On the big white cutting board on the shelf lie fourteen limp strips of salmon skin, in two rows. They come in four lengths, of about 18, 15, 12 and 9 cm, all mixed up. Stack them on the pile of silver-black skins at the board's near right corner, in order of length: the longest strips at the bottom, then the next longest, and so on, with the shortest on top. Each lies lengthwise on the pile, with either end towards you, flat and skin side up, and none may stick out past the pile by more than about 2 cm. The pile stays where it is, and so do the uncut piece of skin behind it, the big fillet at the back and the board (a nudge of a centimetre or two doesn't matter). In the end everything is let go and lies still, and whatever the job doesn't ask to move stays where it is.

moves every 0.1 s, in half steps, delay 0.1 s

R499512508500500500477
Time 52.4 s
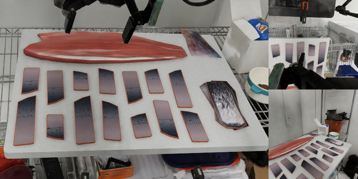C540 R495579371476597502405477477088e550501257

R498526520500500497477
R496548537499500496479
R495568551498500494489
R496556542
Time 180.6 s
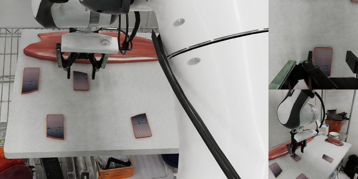C540 R481666453497600500401497485063e513539355

R426520517498502491500
R421520518499502493500
R419522517499502493500
R427522518499502493500
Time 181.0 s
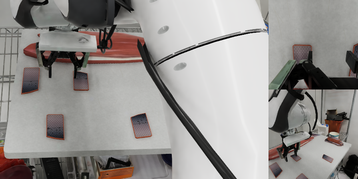C540 R468667453497600500401497484063e508544356

R423524519499502493500
R426524519501502492500
R430524518501502492500
R450522518501502492500
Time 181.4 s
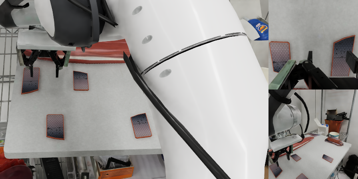C540 R456668454497600499401497483063e504551356

R467532517502502493500
R483540517502504493500
R490544516499504493500
R493542513499504493500
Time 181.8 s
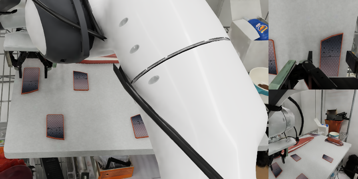C540 R449671454497600499402497483063e501557357

R493536513501504494500
R492532512502504493500
R493528511502504493500
R494528508502504493500
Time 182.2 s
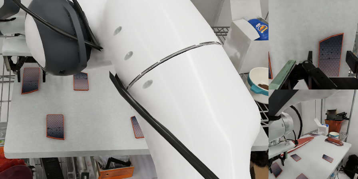C540 R448675455497600499402497483063e500562357

R495528507501504494500
R498522507499502493500
R501518507499502493500
R504512507502504493500
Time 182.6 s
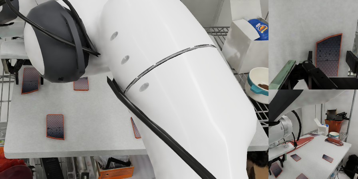C540 R446677455497600499402497483063e500565358

R505510506502504493500
R507510505502504493500
R504510505501502494500
R503508503
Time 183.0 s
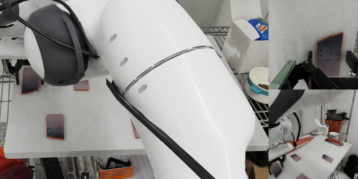C540 R447678456499600500401499484063e500567358

R500506503
hold
hold
hold
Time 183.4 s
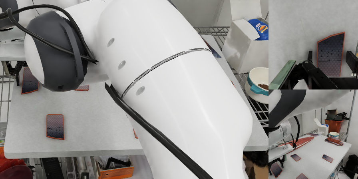C540 R447679456500600500401500484063e500569358

hold
hold
hold
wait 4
R502498499500500500460
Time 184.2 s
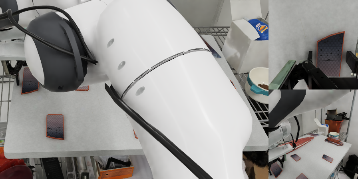C540 R447679456500600500401500484063e500569358

R499498498500500500460
R499498498500500500460
R499498498500500500460
R502500499500500500460
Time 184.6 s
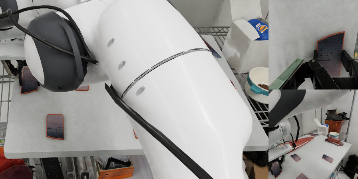C540 R446679456500600500401500484046e500569358

R502498499500500500460
R502482499500500500460
R502466499
R506438498
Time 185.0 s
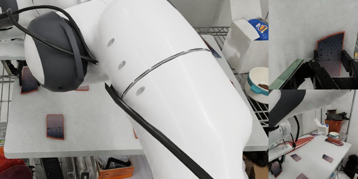C540 R446678457500600500401500484046e500568358

R513414497
R542414491
R571426486
R579446482
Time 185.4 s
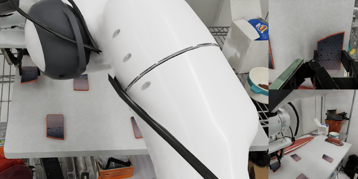C540 R448669458499600501401500485046e501562358

R593466481
R597478483500498500490
R590486484
R593486484
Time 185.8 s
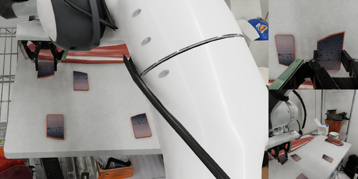C540 R460664457500600499401500486046e505552357

R593484484
R584482486
R588480485503500500490
R592480487
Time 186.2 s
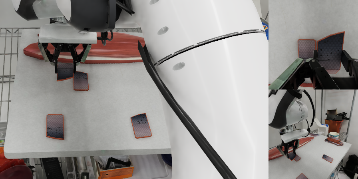C540 R473664456501600498401501486046e510545357

R584480489
R586480489
R589480489
R582482490
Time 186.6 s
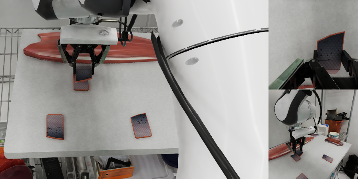C540 R486663456502600498401501487046e515540356

R588480490
R590480491
R582480493504500505490
R585480493504500505490
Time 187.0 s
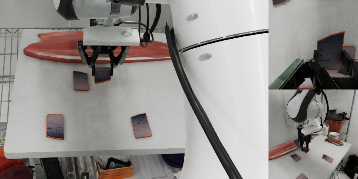C540 R499662455502600497401502487046e520536356

R587480493504500505490
R577480494505500503490
R583480494505500503490
R585480493507500505490
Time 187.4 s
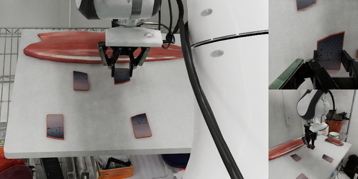C540 R512660454502600497401502487046e525533355

R577480494507500505490
R581480495505500506490
R584480496504500505490
R577480496504500505490
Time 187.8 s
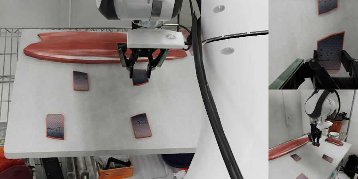C540 R525659453502600497401502487045e530530355

R580480497507502505490
R583480497507502505490
R576482498507502505490
R580482497505500506490
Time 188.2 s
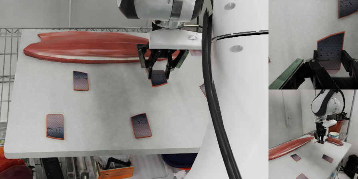C540 R538658453502600497401502488045e535529354

R584480499505500506490
R577482499507500505490
R581480498505502503490
R583480497505502503490
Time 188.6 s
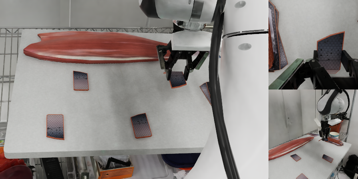C540 R551657452502600497401501488045e539528354

R574480499505500503490
R578482498504500505490
R582482500504500505490
R575482501504500505490
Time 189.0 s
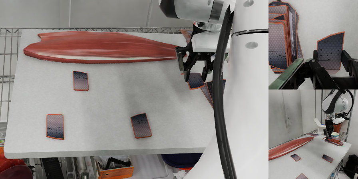C540 R564656451502600498401502489045e544528354

R582482503504502505490
R585482506504502505490
R576484508504500505490
R580494510504500505490
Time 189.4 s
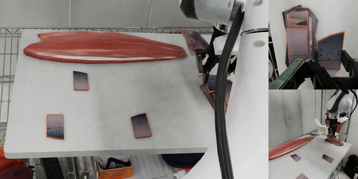C540 R576655450502600498401502490045e549528353

R576504511504500505490
R573510513
R551512515
R531524519
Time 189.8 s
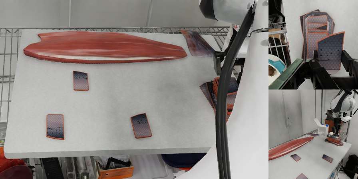C540 R589655448502600498401502490045e553529353

R515532521
R506538523
R506536523
R507532525505500503490
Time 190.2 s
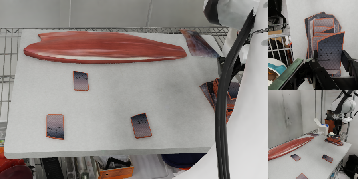C540 R590659448501600497401501490045e555531354

R509526526507500502490
R510522528508500504490
R510522528508500504490
R510522528508500504490
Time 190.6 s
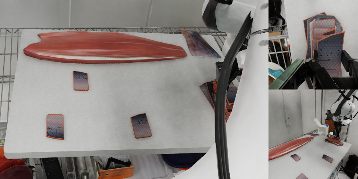C540 R590663447501600496400500490045e555533356

R510518528508500501490
R508512529508500501490
R507508528510500502490
R507504528510500502490
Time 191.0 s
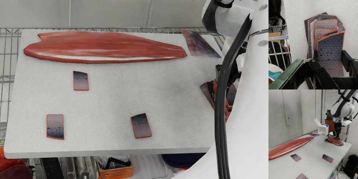C540 R591665447501600496400501490045e555534357

R506502526508500504490
R506502526507500502490
R505504522507500502490
R504504515
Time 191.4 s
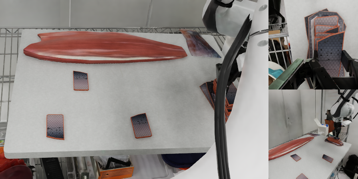C540 R591665449500600498400500490045e555535357

R502504509
hold
hold
hold
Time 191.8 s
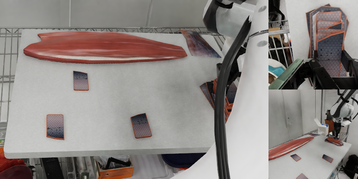C540 R592666451500600500400500490045e556536358

hold
hold
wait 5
R499498496500500500518
R499498496500500500518
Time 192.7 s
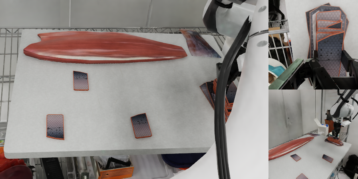C540 R592666451500600500400500490045e556536358

R499488496500500500518
R499478496500500500513
R484462490
R470450483
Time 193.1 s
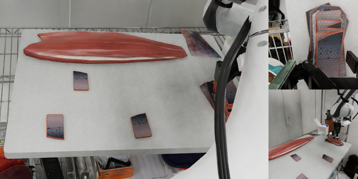C540 R592665452500600501400500490064e555535357

R442456467
R418468453496498501500
R417480449
R415490446496498498500
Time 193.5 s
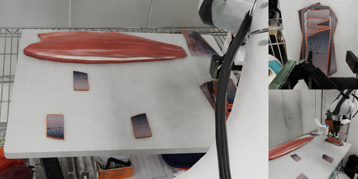C540 R585660451499600501401499488064e553531355

R416498445
R430498449
R427502446
R425504445499500496500
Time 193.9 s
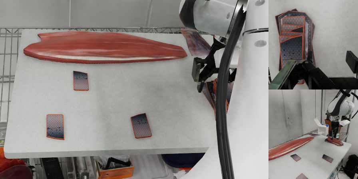C540 R572661446498600500401498487064e548527353

R434502451
R430504449
R427506449501498494500
R435504452
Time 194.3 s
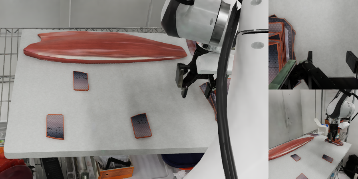C540 R561664441498600499401498485064e544525351

R431504450
R428506450499498496500
R439502454
R435504452
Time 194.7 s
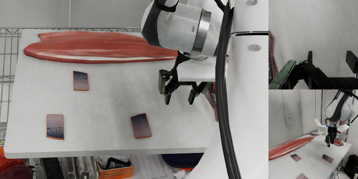C540 R550666436498600499401498484064e540523350

R432506452
R441504456501500494500
R436506454501498494500
R439508457
